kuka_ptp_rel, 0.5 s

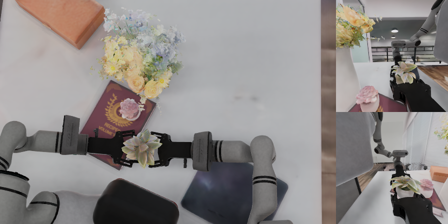R joints 34 112 -104 -52 -77 -86 73, 219 46 103, -32 88 -35, 94 34 0, 60. L joints 19 -100 107 87 61 68 -68, 208 73 115, 32 -92 -23, -94 -33 0, 64. Camera 133 -51 1344, 16 7 -98, 39 -92 0

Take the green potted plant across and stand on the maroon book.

R: GRIP(47.7)
L: PTP_REL {A1 0.07, A2 -0.06, A3 -0.08, A4 0.08, A5 0.10, A6 0.06, A7 0.45}
L: GRIP(47.6)
